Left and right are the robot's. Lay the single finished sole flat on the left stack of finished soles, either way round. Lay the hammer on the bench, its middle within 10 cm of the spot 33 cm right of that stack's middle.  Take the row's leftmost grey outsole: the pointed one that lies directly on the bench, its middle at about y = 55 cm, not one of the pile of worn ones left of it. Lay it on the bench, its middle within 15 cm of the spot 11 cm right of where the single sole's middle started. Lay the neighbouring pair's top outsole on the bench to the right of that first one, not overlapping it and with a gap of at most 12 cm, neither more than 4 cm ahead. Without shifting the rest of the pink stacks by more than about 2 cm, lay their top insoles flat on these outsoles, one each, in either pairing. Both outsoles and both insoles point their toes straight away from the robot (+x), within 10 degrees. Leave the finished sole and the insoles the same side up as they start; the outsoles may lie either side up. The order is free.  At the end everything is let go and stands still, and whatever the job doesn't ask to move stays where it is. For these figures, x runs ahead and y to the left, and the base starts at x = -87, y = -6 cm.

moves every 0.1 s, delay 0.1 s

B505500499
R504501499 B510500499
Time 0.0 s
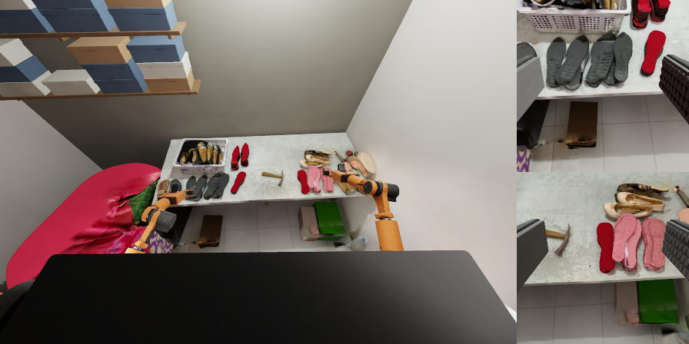C553 R597688397497566575600502501072e604646258 L402703376499568573600499502073e398649238 E500554

R504501499 L500498501 B515500500
R502501499 B518500500
R502501499 B519500500
R502500499 B520500500
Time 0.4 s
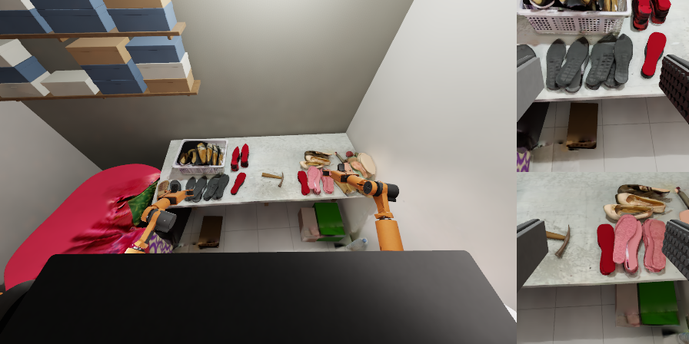C553 R598688400498566575600502501072e604646261 L404703381500568573600499501073e398649243 E500554

B520500500
B520500500
B520500500
B520500500
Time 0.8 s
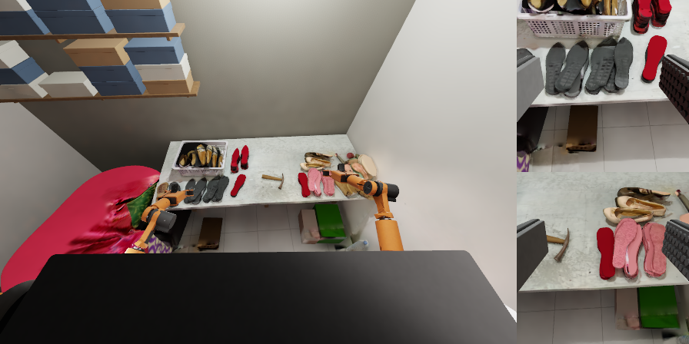C553 R592686397497566575600502502072e599644259 L398700377499568573600499502073e394647239 E500554

B520500500
B520500500
B520500500
B520500500
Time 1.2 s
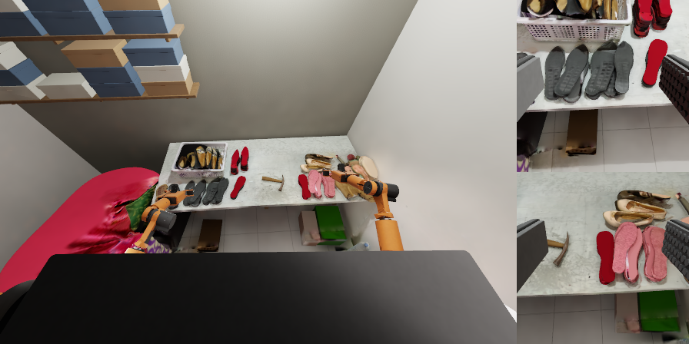C554 R596687395498566575600502501072e603645256 L402701374499568573600499502073e398647236 E500554

B520500500
B520500500
B520500500
B520500500
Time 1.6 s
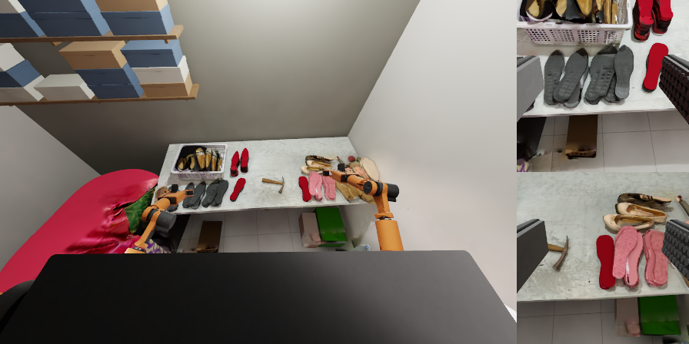C553 R604688395497566575600502503072e612646256 L410703372498568573600499504073e407649234 E500554

B519500500
B519500500
B519500500
B520499500
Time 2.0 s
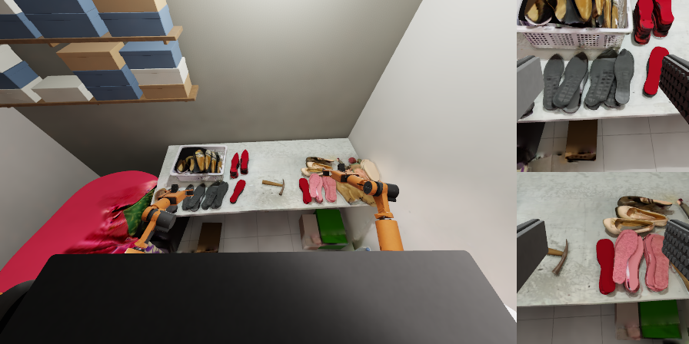C553 R598689397496566575600502503072e607647258 L404704373498568573600499504073e402650235 E500554

B520499500
B520500500
B520500500
B520499500
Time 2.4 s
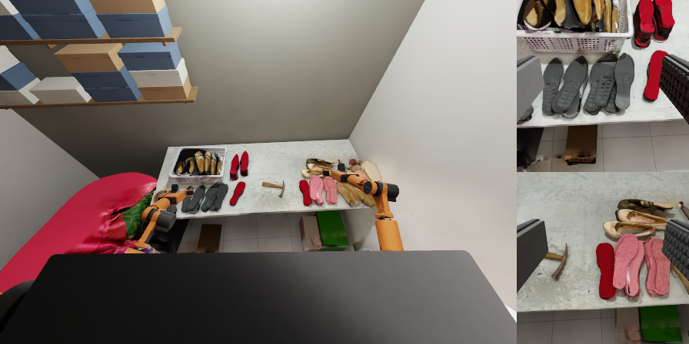C553 R598687395498566575600502501072e604645256 L403702375499568573600499502073e398648237 E500554

B520499500
B520499500
B520499500
B520499500
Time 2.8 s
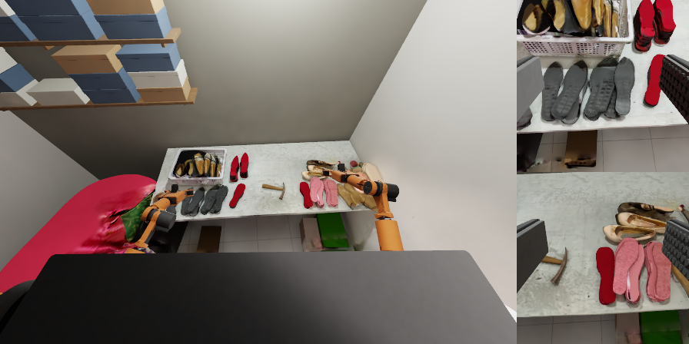C554 R597691394498566575600502501072e603649255 L402705375499568573600499502073e397651236 E500554

B520499500
B520499500
B520499500
B520500500
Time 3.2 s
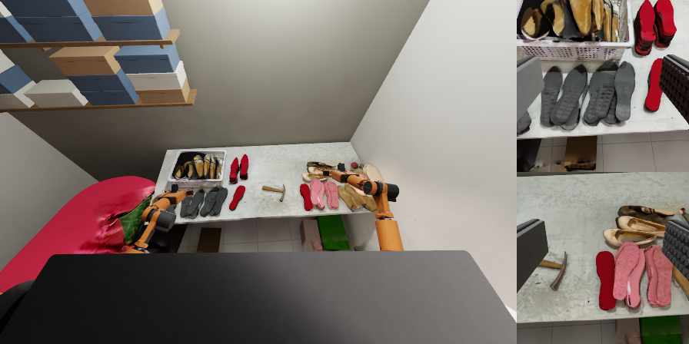C554 R595690394498566575600502501072e601648255 L401705374499568573600499502073e396651236 E500554

B520500499
B520499500
B520499500
B520499500
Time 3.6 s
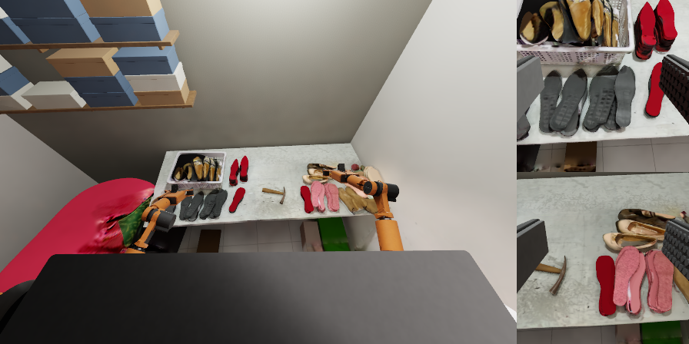C553 R597688396498566575600502501072e603647257 L403703377500568573600499502073e397649239 E500554

B520499500
B520499500
B520500500
B520500500
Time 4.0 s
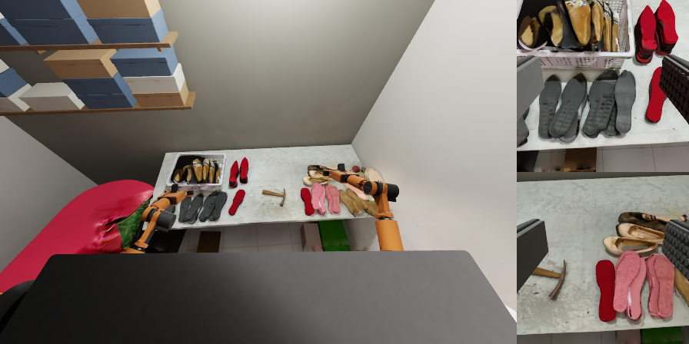C553 R600687396497566575600502502072e607645257 L405701374499568573600499503073e402648236 E500554

B520500500
B520499500
B520499500
B520499500
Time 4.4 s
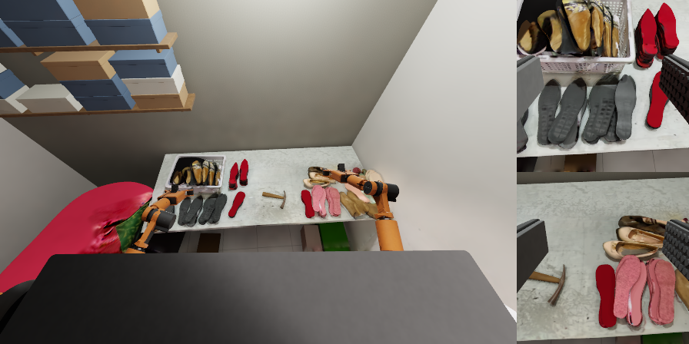C554 R597694390498566575600502501072e603652251 L402708370499568573600499502073e398655231 E500554

B519499500
B519499500
B519499500
B520499500
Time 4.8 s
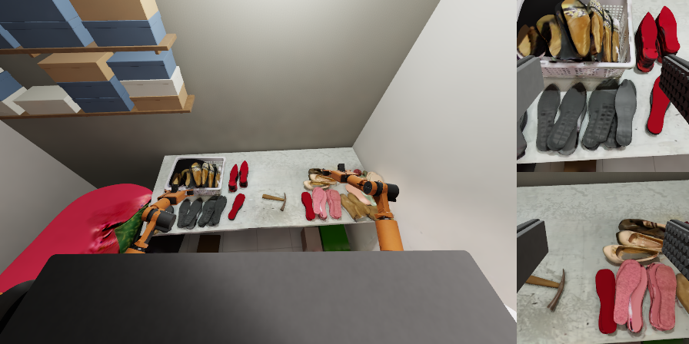C553 R598690396497566575600502502072e605648258 L404704375499568573600499503073e400651237 E500554

B520500500
B520500500
B520499500
B520499500
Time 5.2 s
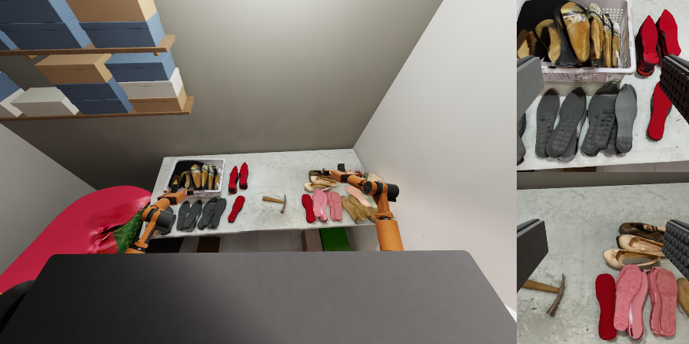C554 R596690393498566575600502501072e603648255 L402704374499568573600499502073e397651235 E500554

B520499500
B520499500
B520499500
B520500500
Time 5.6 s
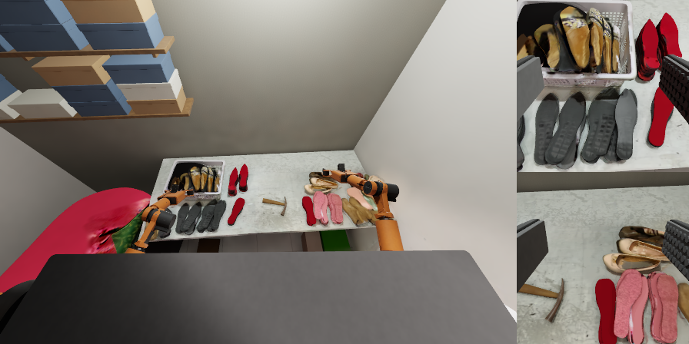C554 R597689395498566575600502501072e604647256 L403703375499568573600499502073e398650237 E500554

B520500500
B520499500
B520499500
B520499500
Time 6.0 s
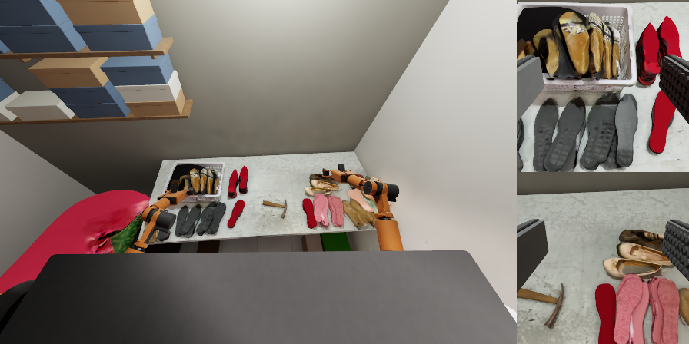C553 R598688395498566575600502500072e604646256 L404703376500568573600499501073e398649238 E500554

B520499500
B520500500
B520499500
B520499500
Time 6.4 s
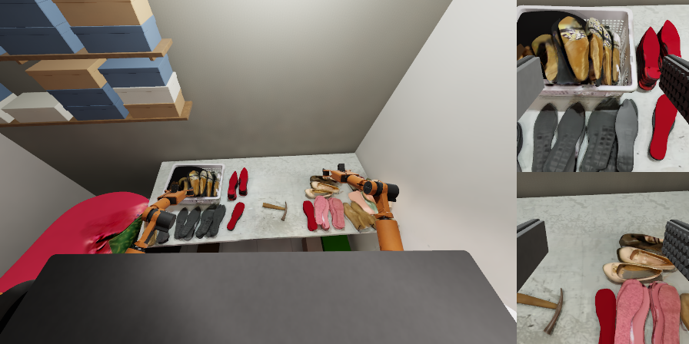C554 R599689399498566575600502502072e606647260 L405704379499568573600499502073e401650240 E500554

B520499500
B520499500
B520500500
B520500500
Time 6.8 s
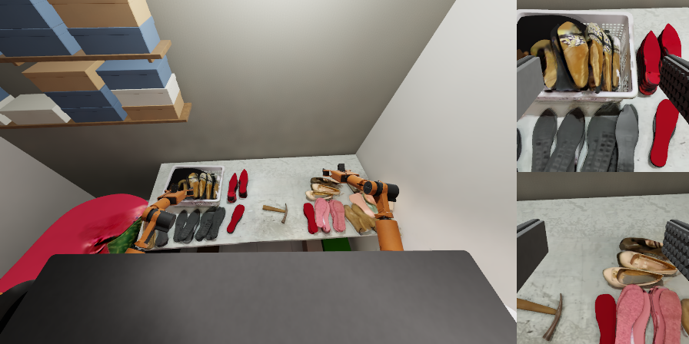C553 R594689399497566575600502502072e601647261 L399704378499568573600499503073e396650240 E500554

B520499500
B520499500
B520499500
B519499500
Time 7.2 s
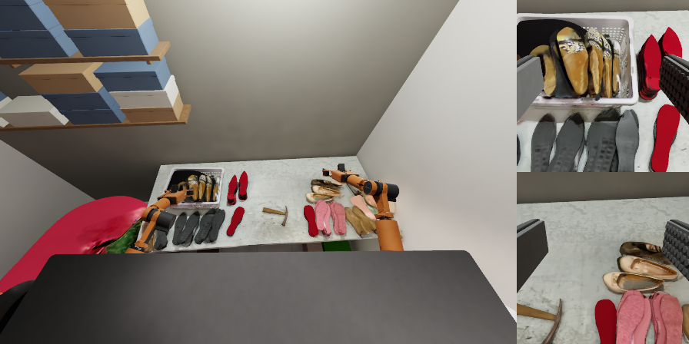C553 R598689397498566575600502500072e603647258 L403703378500568573600499501073e397650240 E500554

B519500500
B519500500
B520499500
B520499500
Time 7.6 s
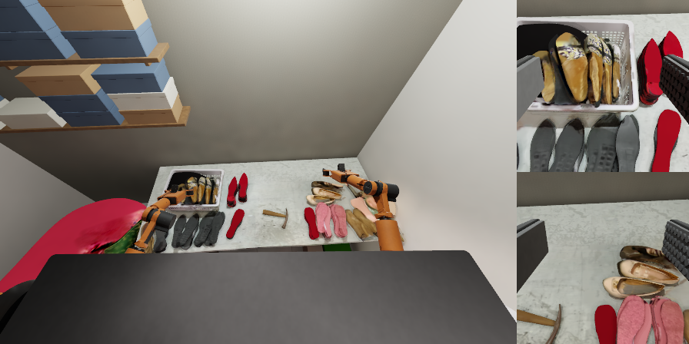C553 R601689395498566575600502501072e607647256 L406704374499568573600499502073e402650236 E500554

B520499500
B520499500
B520499500
B520500500
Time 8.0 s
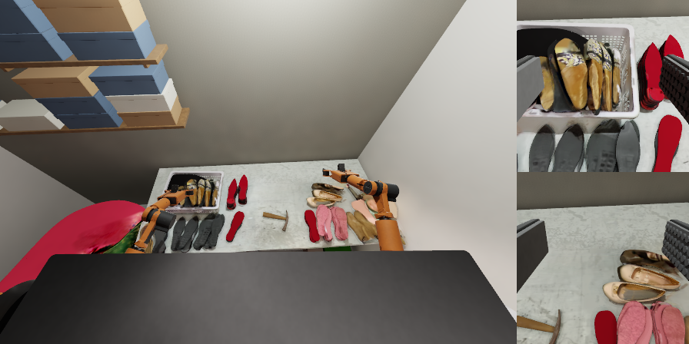C554 R598691392497566575600502502072e605649254 L404706372499568573600499503073e400652233 E500554

B520499500
B520499500
B520499500
B520499500
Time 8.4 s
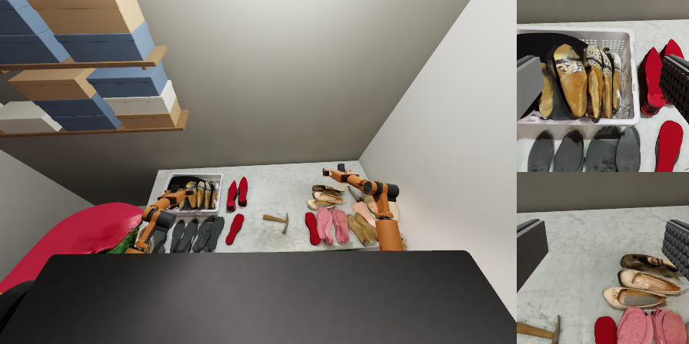C553 R599686393498566575600502501072e605644254 L404700373499568573600499502073e399646235 E500554

B520499500
B520500500
B520500500
B520499500
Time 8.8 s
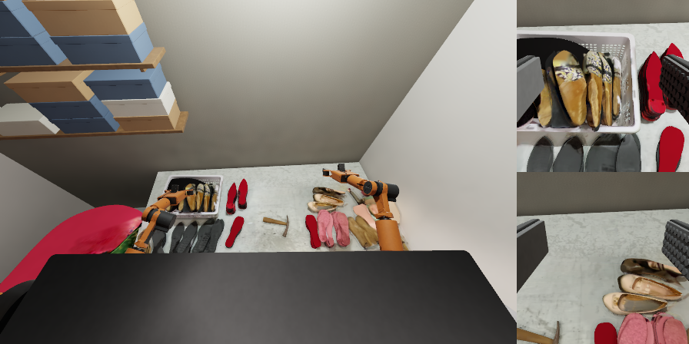C554 R594691394497566575600502503072e602649255 L400705371498568573600499504073e397651232 E500554

B520499500
B520499500
B520499500
B520499500
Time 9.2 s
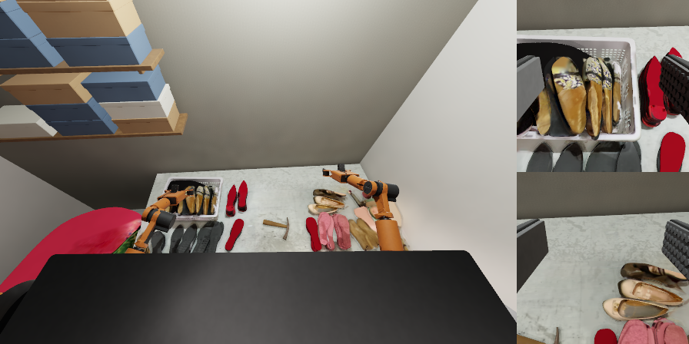C553 R593686396498566575600502502072e600644258 L399700376499568573600499502073e395647237 E500554

B520500500
B520500500
B520499500
B520499500
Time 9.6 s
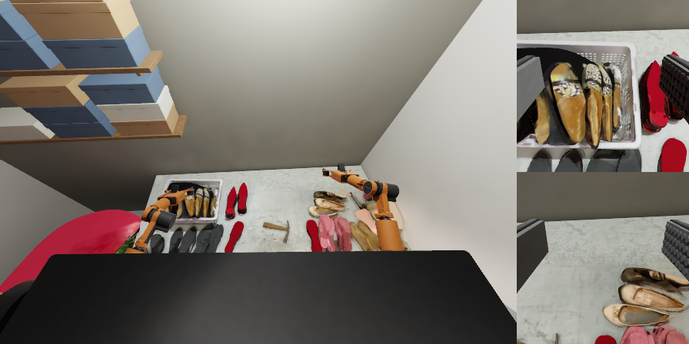C553 R597686395498566575600502501072e603644257 L403701376499568573600499502073e398647237 E500554

B520499500
B520499500
B520499500
B519500500
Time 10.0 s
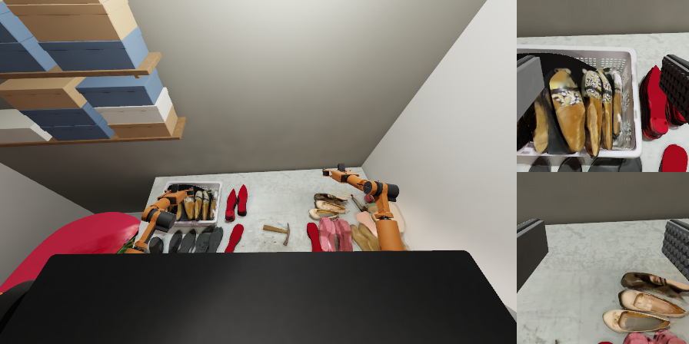C553 R594689392497566575600502502072e601647254 L399704371499568573600499503073e396650232 E500554

B519500500
B519499500
B520499500
B520499500
